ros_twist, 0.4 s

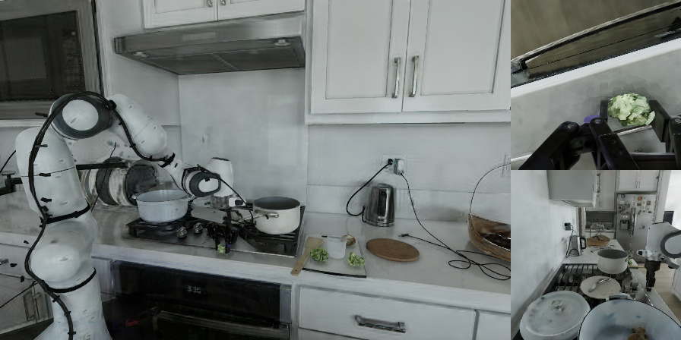R 462 46 18, -1 0 -100, -44 90 1, 41. Camera 52 -815 476, 54 83 -16, 84 -55 -1

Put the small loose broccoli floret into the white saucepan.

twist: {linear: {x: 0.025, y: 0.009, z: 0.178}, angular: {x: 0.00, y: 0.00, z: 0.00}}
gripper: {position: 0.041}
